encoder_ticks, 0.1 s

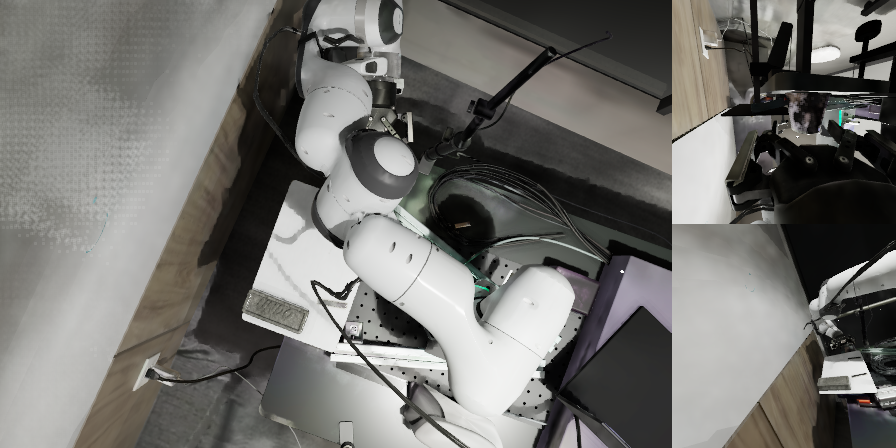R joints -11 82 -54 -82 53 47 162, 297 -222 54, -34 93 -17, -94 -34 -2, 86. Camera 305 -14 1545, 1 -4 -100, -93 -37 0
1917,2985,1436,1120,2654,2577,3892,86

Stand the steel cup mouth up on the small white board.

1937,3001,1430,1100,2662,2602,3881,86
